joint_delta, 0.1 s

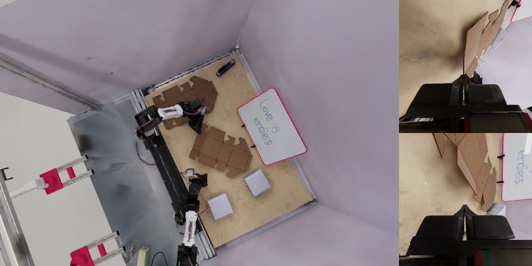R joints 57 63 20 5 13 -43, 210 -94 76, 61 53 -60, 76 -16 63, 0. L joints 0 98 49 -19 48 -48, 301 162 71, 24 -74 -63, 52 -45 72, 2. Camera 236 43 1490, 4 8 -100, 89 -45 0

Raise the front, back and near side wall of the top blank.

R495508514479484512500 L499496498482499514498
